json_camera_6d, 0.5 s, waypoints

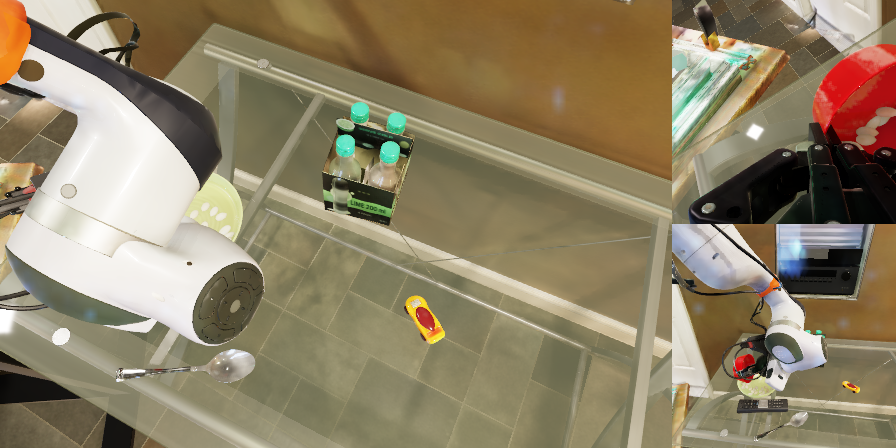R -309 -15 583, -67 -23 71, 73 -38 57, 4. Camera 633, 0 -45 -89
{"arm": {"position": [-0.309, -0.015, 0.583], "rotation": [-0.143, -0.896, -0.420, 0.731, -0.382, 0.566], "gripper": 0.004}}

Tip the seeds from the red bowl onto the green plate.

{"arm": {"position": [-0.279, -0.016, 0.593], "rotation": [0.194, -0.844, -0.501, 0.680, -0.253, 0.689], "gripper": 0.000}}
